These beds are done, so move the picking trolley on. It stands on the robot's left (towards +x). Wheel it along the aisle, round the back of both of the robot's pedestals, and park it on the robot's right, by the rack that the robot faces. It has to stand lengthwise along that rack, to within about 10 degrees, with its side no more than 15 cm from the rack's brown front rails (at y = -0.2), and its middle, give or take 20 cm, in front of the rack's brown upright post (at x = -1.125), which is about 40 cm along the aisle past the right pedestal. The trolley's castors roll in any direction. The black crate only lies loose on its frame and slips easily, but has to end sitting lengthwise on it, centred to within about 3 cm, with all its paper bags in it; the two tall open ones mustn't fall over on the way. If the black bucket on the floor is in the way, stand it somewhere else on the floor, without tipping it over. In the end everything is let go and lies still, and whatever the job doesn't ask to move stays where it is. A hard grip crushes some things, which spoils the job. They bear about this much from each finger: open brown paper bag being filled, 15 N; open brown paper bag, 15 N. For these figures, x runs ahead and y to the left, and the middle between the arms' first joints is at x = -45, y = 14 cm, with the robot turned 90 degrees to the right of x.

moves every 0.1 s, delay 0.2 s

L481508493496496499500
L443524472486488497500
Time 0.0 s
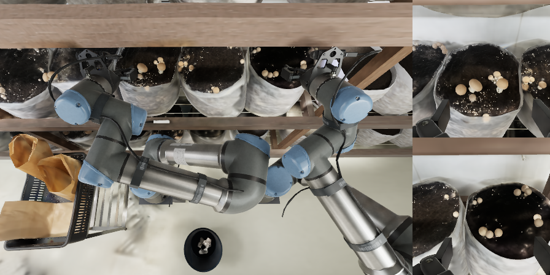C569 R583637372497553585600501503088 L424639372499553585600500501087

L416537449478482494500
L428533447480485494500
L465517469490493496500
L491504491497499499500
hold
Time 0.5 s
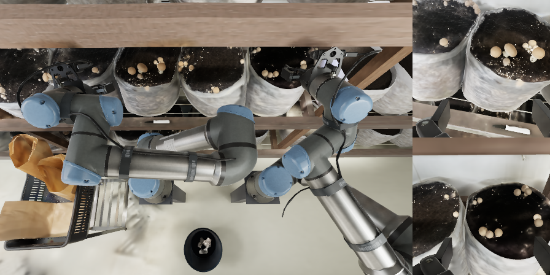C569 R583637372497553585600501503088 L399650355489571569598495520087

hold
hold
L495501498500498499500
L482509491498495496500
L463521480495490492500
L445536467492485487500
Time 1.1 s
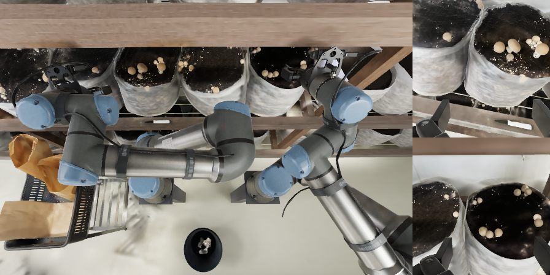C569 R583637372497553585600501503088 L397651354489572568597494522087

L432548453491480483500
L427560438490476479500
L427570423489472476500
L435580410488470473500
L447588399488469471500
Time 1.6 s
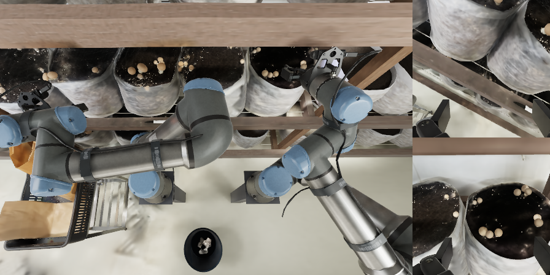C569 R583637372497553585600501503088 L368673331491584554581474553087

L464595392488468469500
L483598390489468469500
L502598393490468468500
L521595401491470469500
L536590412492472470500
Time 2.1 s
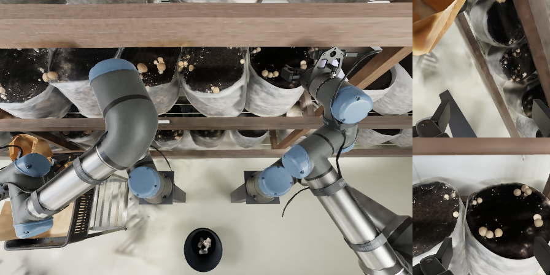C569 R583637372497553585600501503088 L354715283511592538527460588087

L547583425494474472500
L553574439495477473500
L555563453496480476500
L552552467497484479500
L545541478498487484500
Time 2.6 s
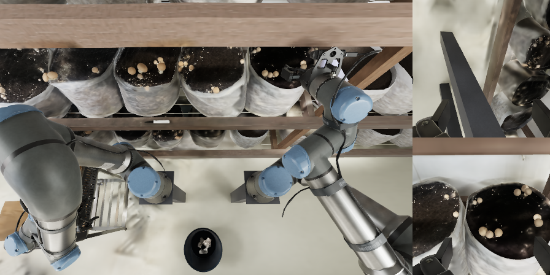C569 R583637372497553585600501503088 L374752249536585539474469591087

L535530486499491488500
L522518493499494493500
L510507497500497496500
L503502500
hold
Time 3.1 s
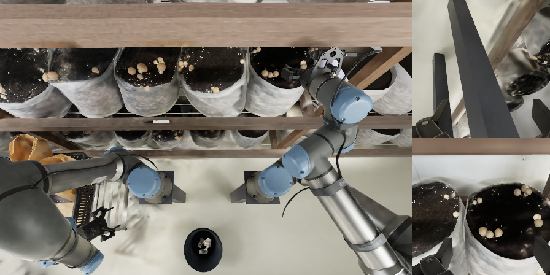C569 R583637372497553585600501503088 L388764243545578544456477587087

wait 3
L499502497
L496508487498497501500
L492517471496494501500
L490528455493490501500
L490539441492488501500
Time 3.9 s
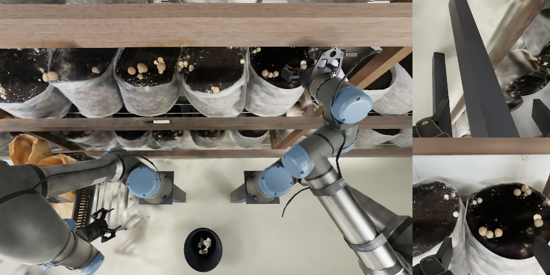C569 R583637372497553585600501503088 L387769236542580543452479585087

L494550429490484501500
L499561419489482501500
L507571412488479501500
L517580409487478501500
L529588410486476500500
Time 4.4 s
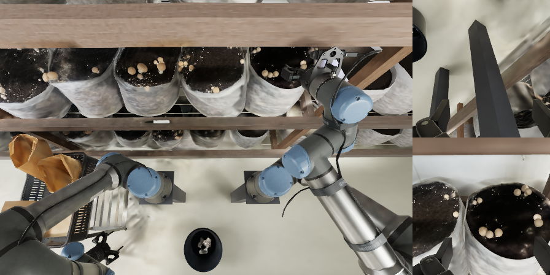C569 R583637372497553585600501503088 L387795202530587539431492572087

L541596415486475500500
L552601423486474499500
L561605434486474499500
L567606448485474498500
L572605462485474498500
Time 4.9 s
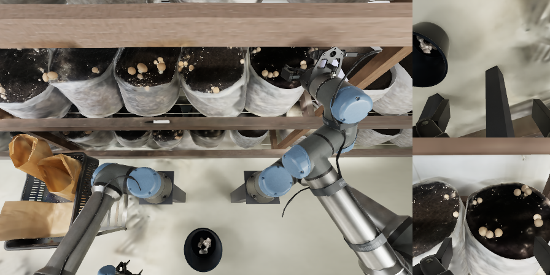C569 R583637372497553585600501503088 L409839166517595527408506539087

L573600478486474497500
L570594491488475497500
L564586503489477496500
L557577512489479497500
L549567519490481497500
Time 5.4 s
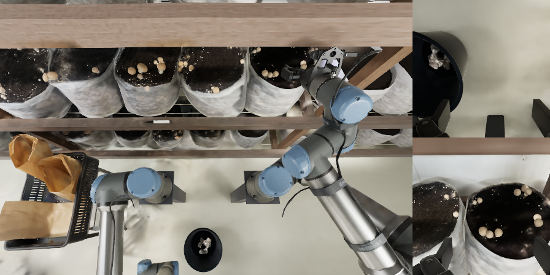C569 R583637372497553585600501503088 L438879159514598514401514502087

L540556522492484497500
L530544520494487497500
L521531517495491498500
L512518511497494499500
L505508505
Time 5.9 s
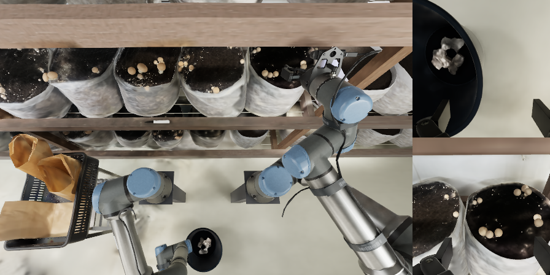C569 R583637372497553585600501503088 L455904167517598506405518476087

L501502501
hold
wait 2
L501506500
L504522499
L508542498
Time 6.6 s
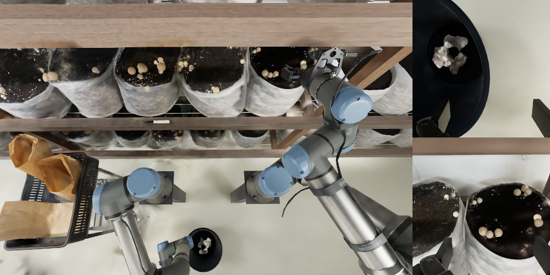C569 R583637372497553585600501503088 L457906169517598505405518473087

L510555499
L509556501
L507548503
L505532503
L503515502
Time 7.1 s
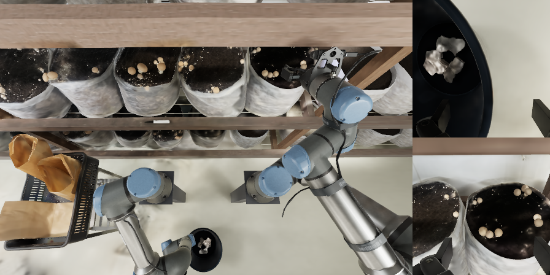C569 R583637372497553585600501503088 L461929169517598505405518473087

L501504501
hold
hold
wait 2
L500500500500500500460
L500500500500500500460
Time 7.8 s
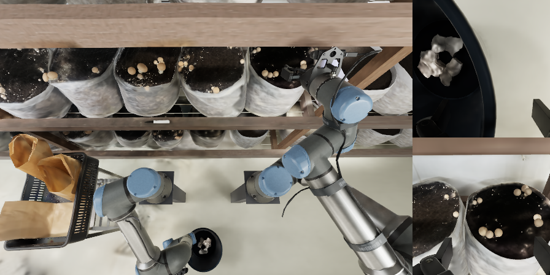C569 R583637372497553585600501503088 L461931169517598505405518473086

L500500500500500500460
L500500500500500500460
L500500500500500500460
L500500500500500500460
L500500500500500500473
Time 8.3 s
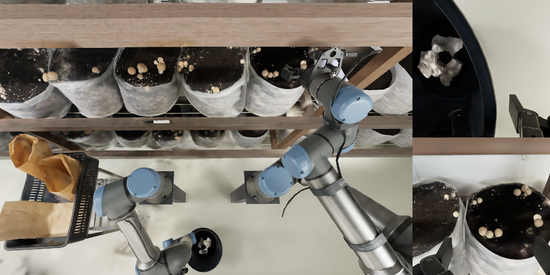C569 R583637372497553585600501503088 L461931169517598505405518473019

L499500500500500500488
L500499500500500500493
L500498497499500500493
L501498497499500500493
L500498499
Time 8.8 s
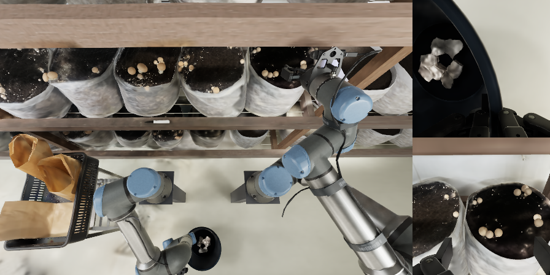C569 R583637372497553585600501503088 L461931169517598505405517473007

L501499497
L501499497
L501499497
L501499498
L501499498
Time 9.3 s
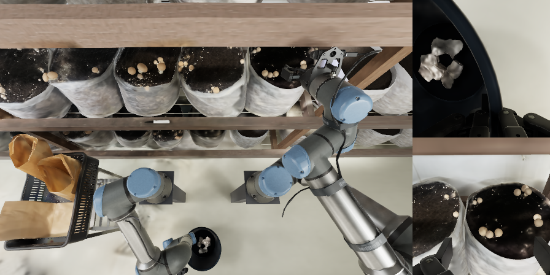C569 R583637372497553585600501503088 L461931170516599505405517473007

L501488498
L501468498
L500460500
L500473500
L500492500
hold
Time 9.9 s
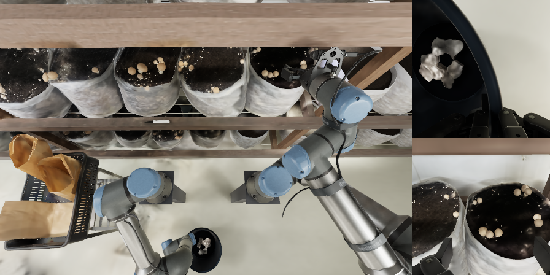C569 R583637372497553585600501503088 L461920169517599505405517473007

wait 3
L505501505500498500493
L519502518500492500493
L538504537500484500493
L552505558500475500492
L556505573500469500492
L552503584500465500492
